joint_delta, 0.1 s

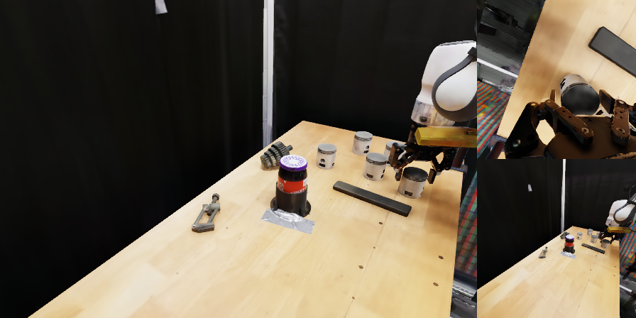R joints -18 15 -4 -143 5 158 37, 429 -182 43, 0 0 -100, 90 44 0, 77. Camera 412 612 475, 53 -69 -48, -80 -60 -3

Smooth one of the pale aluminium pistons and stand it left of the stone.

R499500500500501500496495
